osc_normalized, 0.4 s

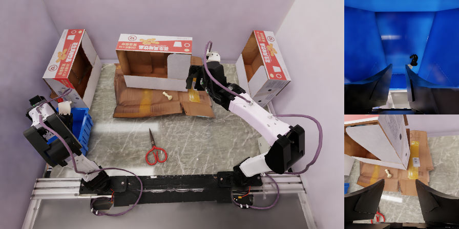R 383 -117 259, 87 17 -45, 9 -98 -20, 83. L 230 489 59, 22 -2 -98, -5 -100 1, 35. Camera -191 45 943, 50 -6 -86, -5 -100 4

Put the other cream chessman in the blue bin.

[0.000, 0.000, 0.000, 0.000, 0.000, 0.000, -1.00, -0.001, 0.001, 0.000, 0.000, 0.000, 0.000, 0.16]
